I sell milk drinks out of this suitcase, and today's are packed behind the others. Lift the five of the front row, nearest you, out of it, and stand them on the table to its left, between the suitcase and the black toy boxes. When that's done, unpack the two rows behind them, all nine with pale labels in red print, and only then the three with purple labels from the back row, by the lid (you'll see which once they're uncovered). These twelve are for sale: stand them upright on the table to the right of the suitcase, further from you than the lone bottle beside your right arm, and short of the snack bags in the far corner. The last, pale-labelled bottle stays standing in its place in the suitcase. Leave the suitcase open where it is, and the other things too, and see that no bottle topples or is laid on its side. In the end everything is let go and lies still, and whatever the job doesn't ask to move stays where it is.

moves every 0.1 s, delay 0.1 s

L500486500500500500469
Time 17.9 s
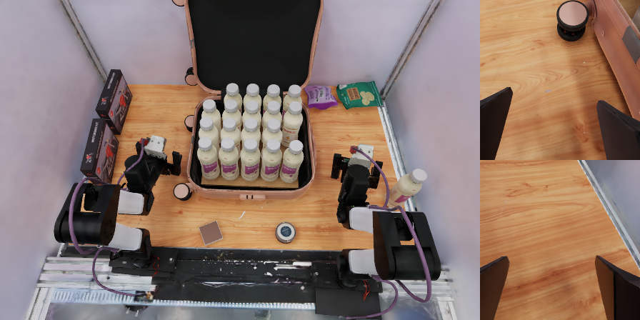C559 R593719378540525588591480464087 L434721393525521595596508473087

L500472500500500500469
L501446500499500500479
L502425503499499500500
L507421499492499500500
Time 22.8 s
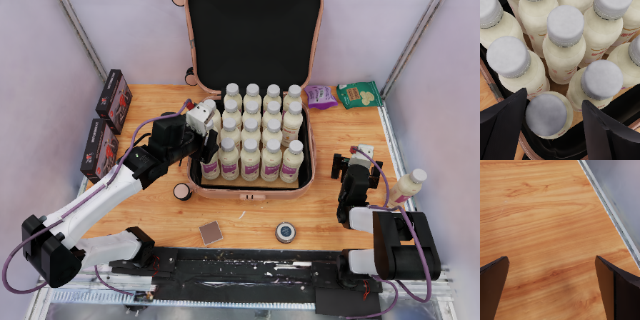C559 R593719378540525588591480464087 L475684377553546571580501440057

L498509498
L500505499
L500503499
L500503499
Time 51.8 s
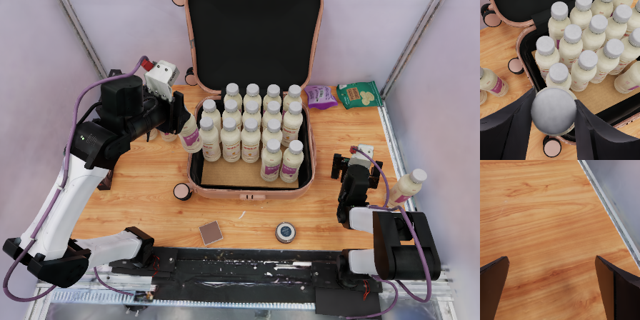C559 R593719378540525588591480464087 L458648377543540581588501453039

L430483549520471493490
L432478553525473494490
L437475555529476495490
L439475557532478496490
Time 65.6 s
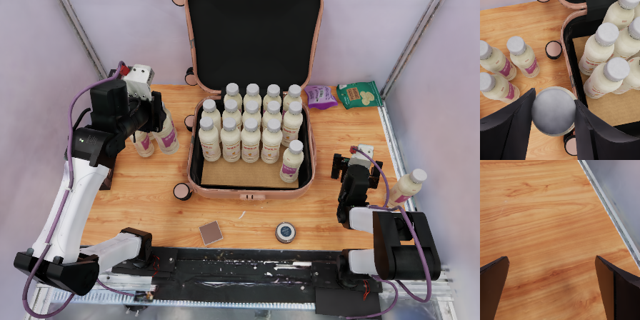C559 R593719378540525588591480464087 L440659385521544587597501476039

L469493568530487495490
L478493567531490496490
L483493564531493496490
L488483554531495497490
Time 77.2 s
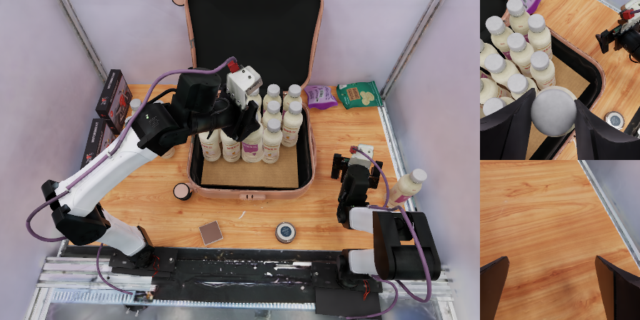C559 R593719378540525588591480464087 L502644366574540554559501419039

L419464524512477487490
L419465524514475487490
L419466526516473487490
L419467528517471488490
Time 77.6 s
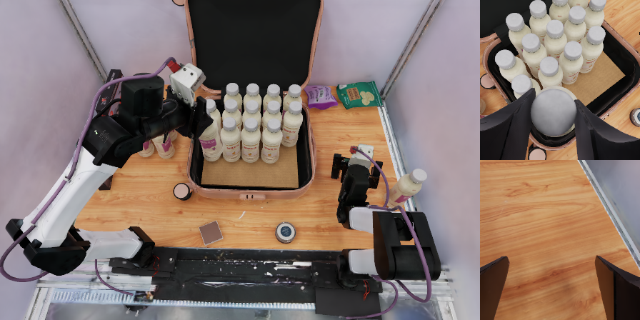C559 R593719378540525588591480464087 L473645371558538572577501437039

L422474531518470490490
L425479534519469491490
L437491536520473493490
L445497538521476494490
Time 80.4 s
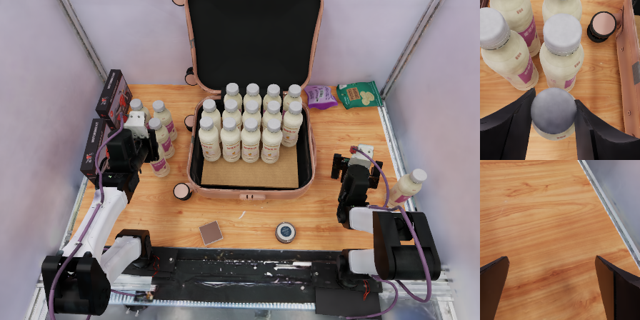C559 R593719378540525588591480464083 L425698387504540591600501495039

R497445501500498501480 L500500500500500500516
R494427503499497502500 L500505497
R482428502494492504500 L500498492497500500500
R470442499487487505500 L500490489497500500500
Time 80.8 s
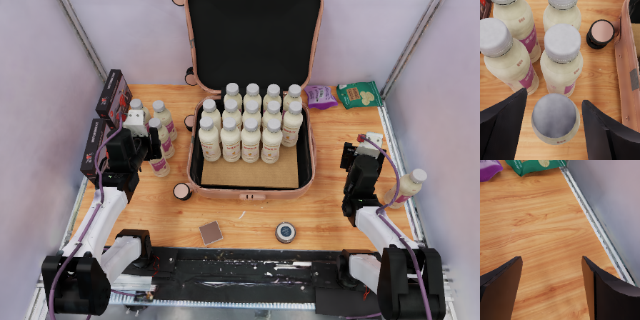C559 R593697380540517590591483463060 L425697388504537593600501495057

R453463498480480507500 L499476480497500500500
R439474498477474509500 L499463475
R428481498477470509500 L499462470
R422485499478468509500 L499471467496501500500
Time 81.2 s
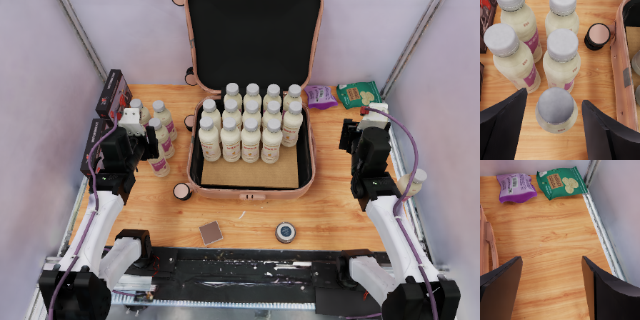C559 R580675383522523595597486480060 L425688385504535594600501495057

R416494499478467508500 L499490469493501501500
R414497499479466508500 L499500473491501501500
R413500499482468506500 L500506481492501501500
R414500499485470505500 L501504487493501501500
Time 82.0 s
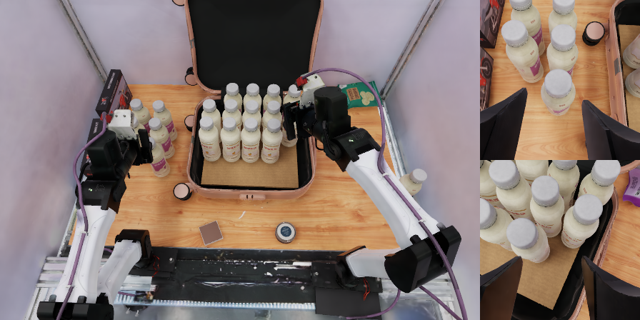C559 R532670387466548581592498540060 L424681376504537593600501496057

R481502501499495502500 L501499496
R489496502501497502500 L501500498
R492492502502498503500
R493491502502498503500
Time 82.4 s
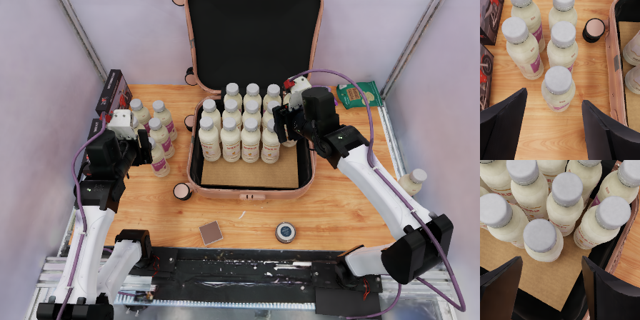C559 R527673387463551578590498544060 L424681375504538592600501496057

R493491502502498503500
R493491502502498503500
R494492502502499502500
R495493502
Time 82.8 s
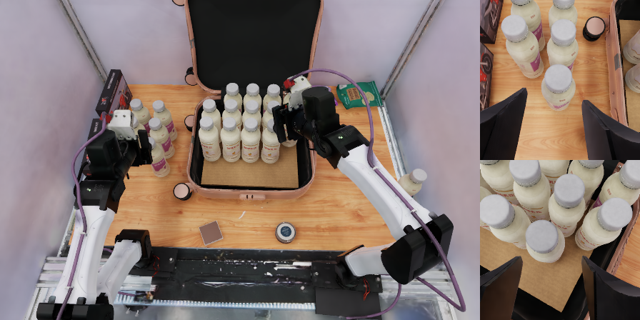C559 R527672387462550578589499545060 L424681374504539592600501496057

R497496501
hold
hold
hold
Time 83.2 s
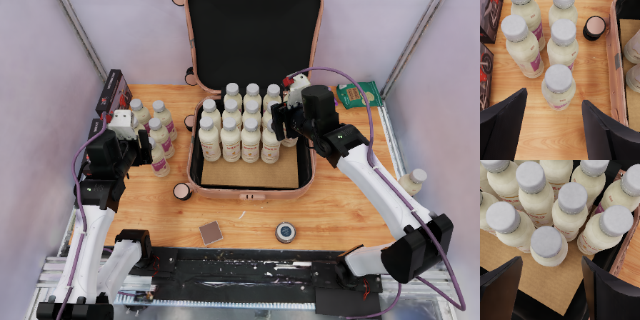C559 R525670387460548578589500545060 L424682375504539592600501495057

R496510505
R490520509500499500500
R487532515
R487542518
R491542515
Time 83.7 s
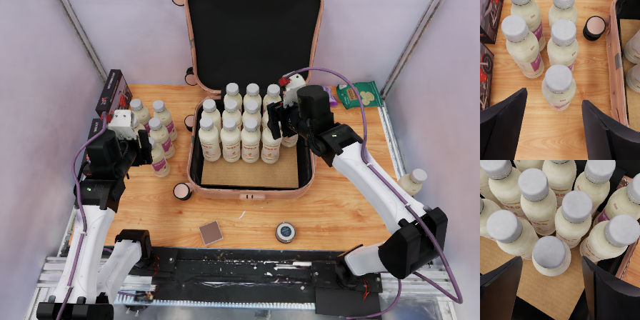C559 R523674390459547578589500546060 L424682375504539592600501495057

R493535512
R497520506
R499511502
R500509499
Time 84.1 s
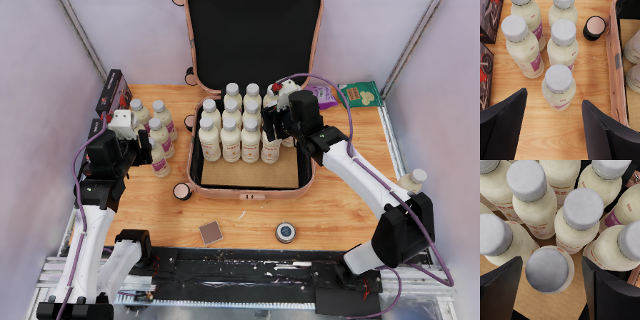C559 R520682395459548578589500546060 L424682375504539592600501495057

R501511497
R502513496
R502512496497500498500
R502507497
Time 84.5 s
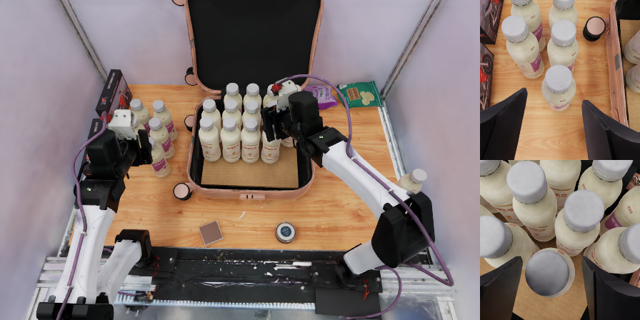C559 R520683395459547578589500546060 L424681375504539592600501495057

R501502498
R501502498
R501502498
R501502498
R501502498
R501502498
R501502498
R501502499
hold
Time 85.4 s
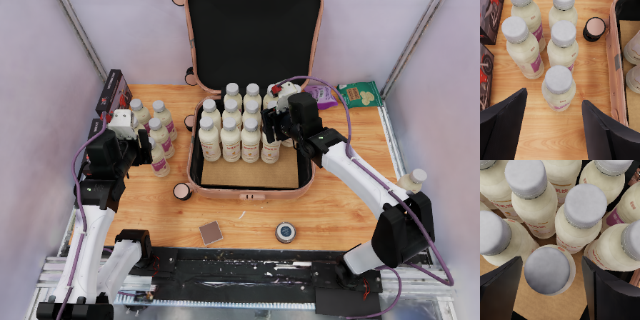C559 R520684394460548578589500546060 L424681375504539592600501495057

hold
hold
hold
R500500500501500500465
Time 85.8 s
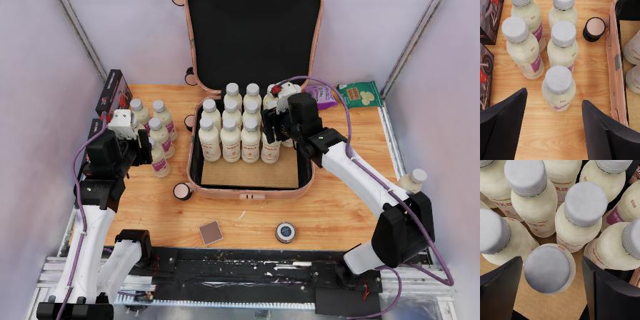C559 R520684394460549577589500546060 L424681375504539592600501495057

R500499500501500500465
R500499500501500501476
R500498500501500501485
R500499500501500501485
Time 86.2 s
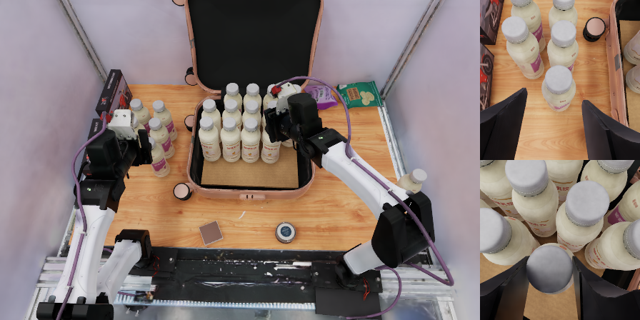C559 R520685394459549577588500547040 L424681375504539592600501495057

R501499500500500500485
R501487500
R501476500
R502464499
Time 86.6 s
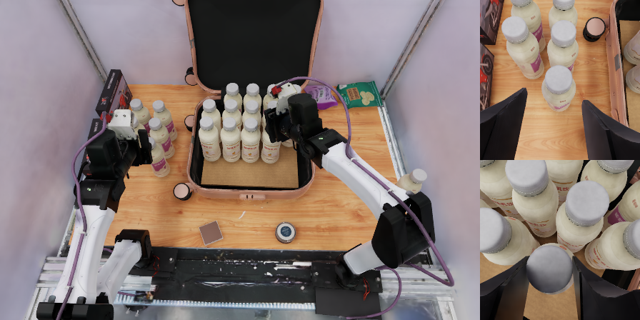C559 R520684394459549577588500547040 L424681375504539592600501495057

R502454500501501501490
R500455504504501502490
R497455509508501504490
R496458513511501505490
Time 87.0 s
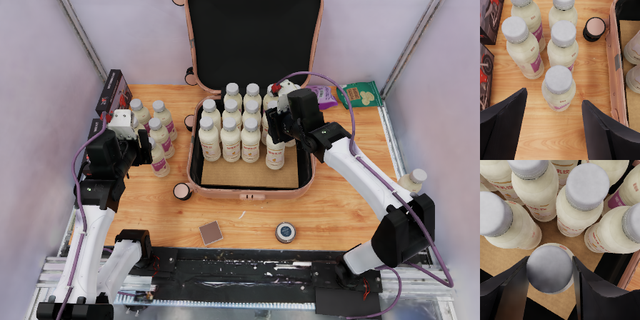C559 R522683390462558572588500547040 L424681375504539592600501495057

R495459514511501506490
R494458515512501506490
R494457516513501507490
R494458516513501507490
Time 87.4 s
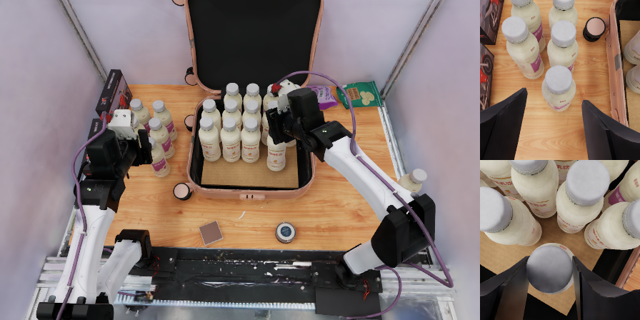C559 R522683390462559572588500547040 L424681375504539592600501495057

R495465514511501506490
R496474511509501505490
R498483507506501503490
R499492504503501502490
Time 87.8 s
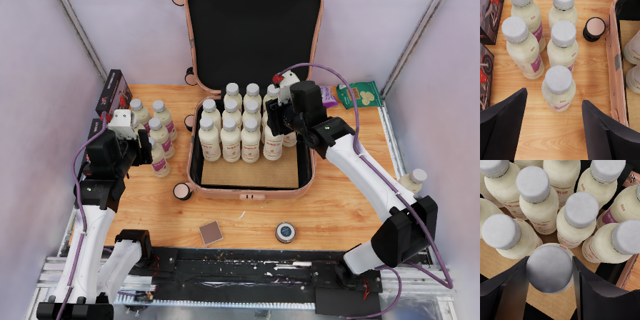C559 R521675393460551576588500547040 L424681375504539592600501495057

R501496501
R501498500
R500498500
R500498500
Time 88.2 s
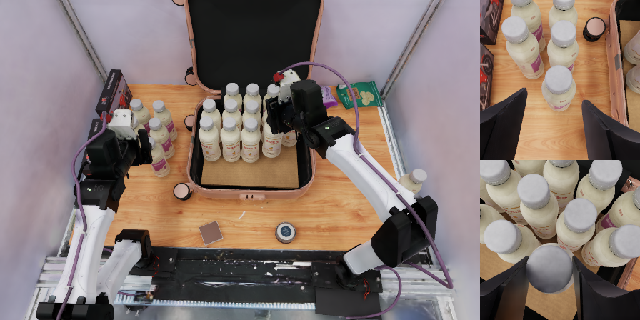C559 R520674393460550577589500546040 L424681375504539592600501495057

R500498500
R502488499
R503479499
R509465496501501500490
R515461492499502499490
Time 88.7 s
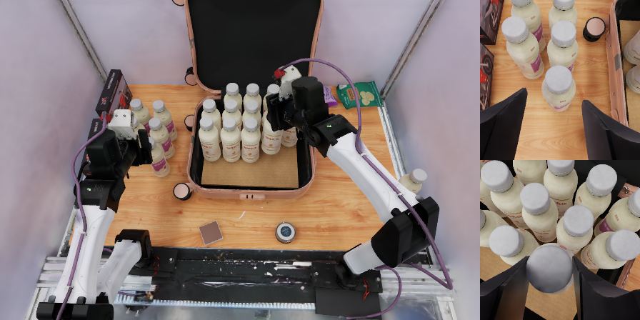C559 R520668394459546579589500546040 L424681375504539592600501495057

R531470487496505497490
R545480482493508496490
R563493483492513496490
R573498483493516496490
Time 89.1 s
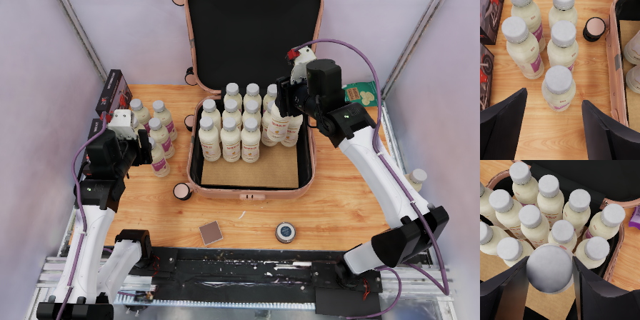C559 R528654394463543582591501541040 L424681375504539592600501495057

R579503494494519497490
R580508506495521498490
R578518521495521498490
R575525532494520499490
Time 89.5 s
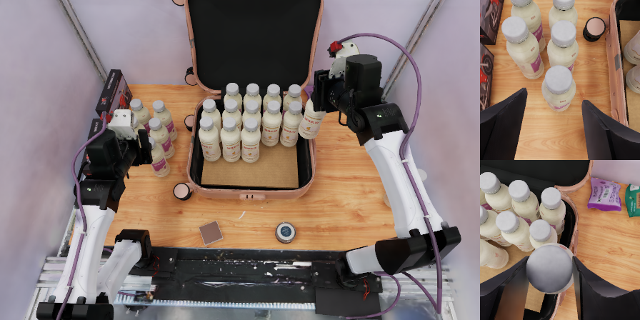C559 R553651395483544588598501519040 L424681375504539592600501495057

R571533541494518499490
R567537550495517499490
R564538553497514500490
R562535554499513500490
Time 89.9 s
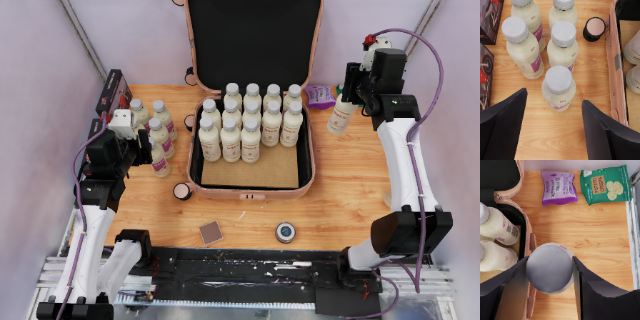C559 R577659406503549587600500496040 L424681375504539592600501495057

R561533554501512500490
R560532554502510499490
R558537552502509499490
R557542550502508499490
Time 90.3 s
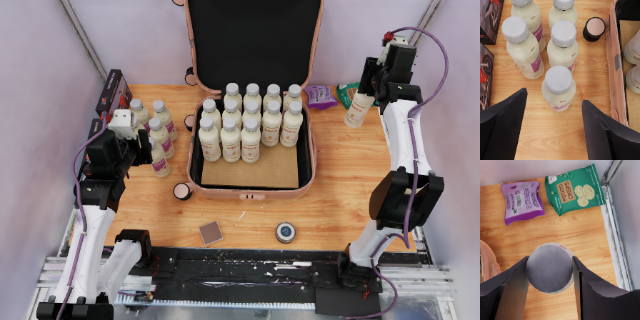C559 R597671422516550585598500481040 L424681375504539592600501495057

R549546543501507500490
R542548537501505500490
R528544526
R518539519502501499490
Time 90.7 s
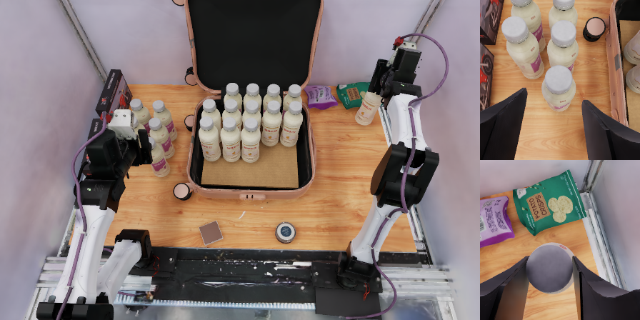C559 R614686435524551583596500472040 L424681375504539592600501495057

R509528511
R503525506
R501524501
R500525498497499501490
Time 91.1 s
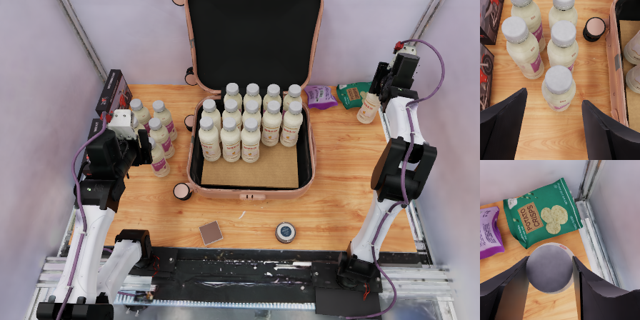C559 R617691439526546585596500471040 L424681375504539592600501495057

R500523497496499501490
R500523496496499501490
R499523496495499501490
R499524496495499501490
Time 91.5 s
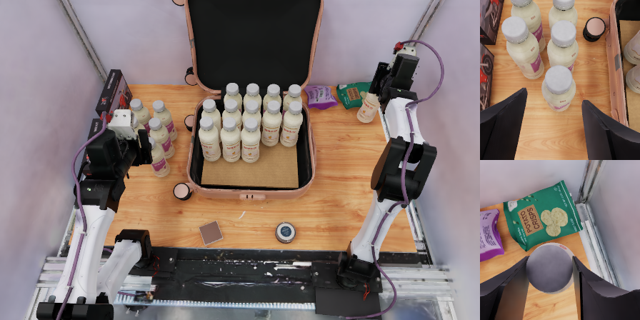C559 R617691440526545585596500471040 L424681375504539592600501495057

R499523495495499502490
R499518496496499501490
R500510497
hold
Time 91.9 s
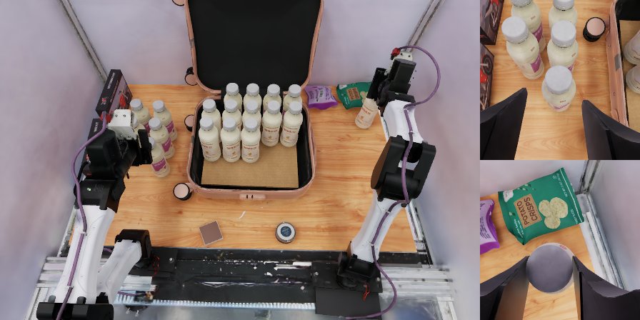C559 R617697439526549583596500471040 L424681375504539592600501495057

R500497500
R500496500
R500497500
R500497500
R499509497496500501490
R498522493492500503490
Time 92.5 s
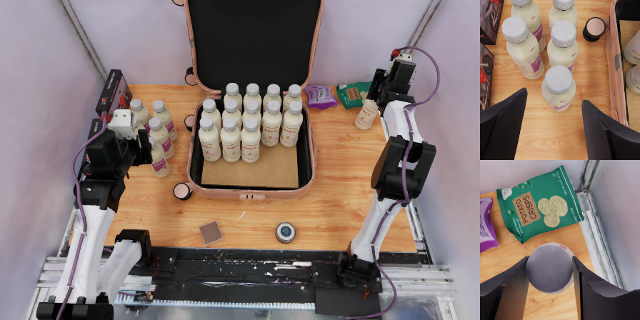C559 R617697439525549583596500471040 L424681375504539592600501495057

R498521493493500503520
R498521493493500503520
R497521493493500502518
R496525490490500503500
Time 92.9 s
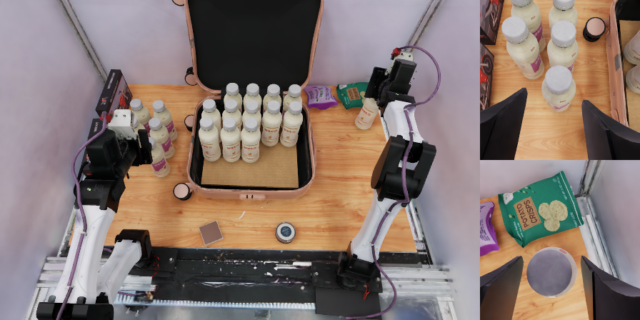C559 R618696440525547585596500471058 L424681375504539592600501495057

R496528488489500503500
R496529488488500504500
R496528488489500503500
R494502484493500502500
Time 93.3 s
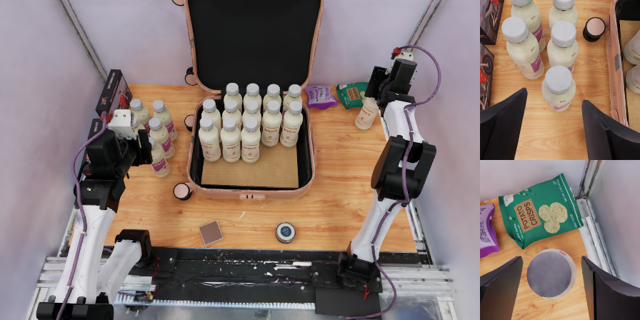C559 R618696440525547585596500471059 L424681375504539592600501495057

R494474482499500500500
R490457475
R487440469
R471436464503497499500
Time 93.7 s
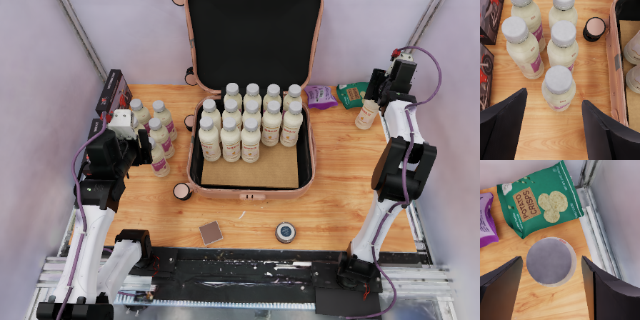C559 R617695436525551583596500471059 L424681375504539592600501495057

R455445463502493500500
R436464462499489500500
R421481462496486501500
R416493461495484501500
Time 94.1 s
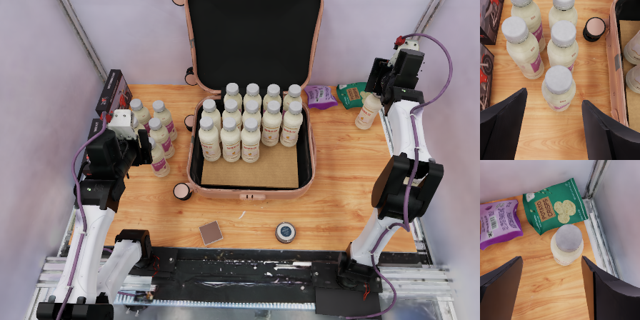C559 R605676427520545587597500477059 L424681375504539592600501495057

R417495461495483501500
R420494460496483500500
R421492461497482500500
R420494460498481500500
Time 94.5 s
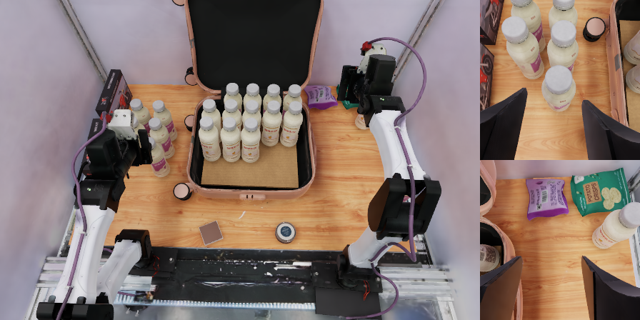C559 R579673418503547588600500496059 L424681375504539592600501495057

R421497460497481500500
R422500460497480499500
R423501461497480499500
R424504460497479499500
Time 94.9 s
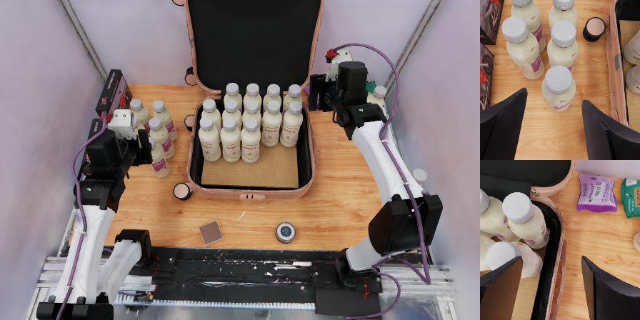C559 R552669408484546587598501518059 L424681375504539592600501495057

R424505460497479499500
R426506461497479499500
R427507462498480498500
R436509467498483498500
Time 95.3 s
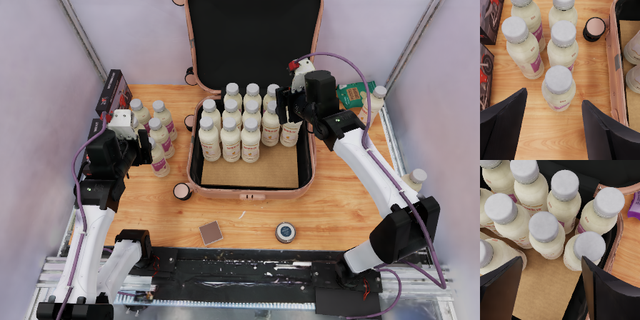C559 R526669398464546581591501541059 L424681375504539592600501495057

R444511472498485498500
R461514482498490498500
R472516491498493498500
R484512497499497499500
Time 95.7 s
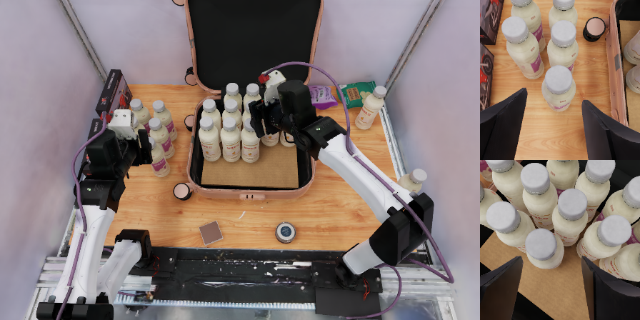C559 R509671390451547573583501555059 L424681375504539592600501495057

R491508500
R495505500
R496505499
R496505499
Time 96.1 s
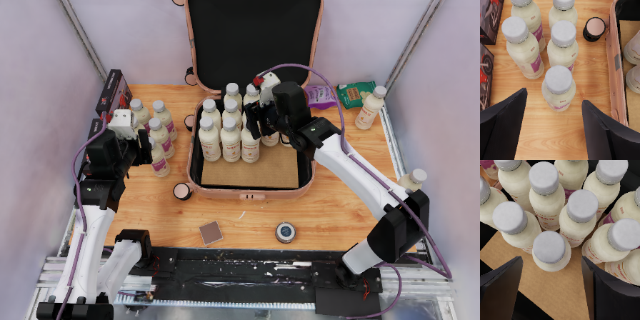C559 R507672390450547572582501557059 L424681375504539592600501495057

R497506499
R497506499
R499506499
R500505500
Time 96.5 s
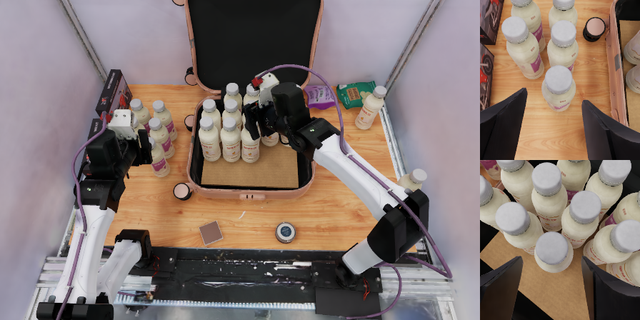C559 R506672389449547572582501557059 L424681375504539592600501495057

R501502500
hold
hold
hold
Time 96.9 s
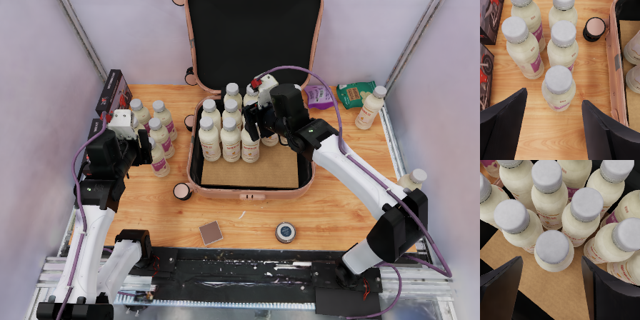C559 R506674389450548572582500557059 L424681375504539592600501495057

hold
R497508504
R495515508
R493524512
R491529515
